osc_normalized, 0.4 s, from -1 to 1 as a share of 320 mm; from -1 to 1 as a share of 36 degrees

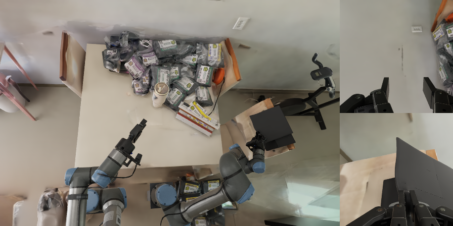R 379 -951 153, 87 -39 -31, 11 -47 88, 9. L 320 -71 580, 80 -60 0, 0 0 -100, 48. Camera 1 -10 1494, 37 -19 -91, -7 -98 17

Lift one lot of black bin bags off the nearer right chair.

[-0.015, 0.064, 0.259, 0.212, 0.045, -0.003, 1.00, 0.000, 0.000, 0.000, 0.000, 0.000, 0.000, -0.11]
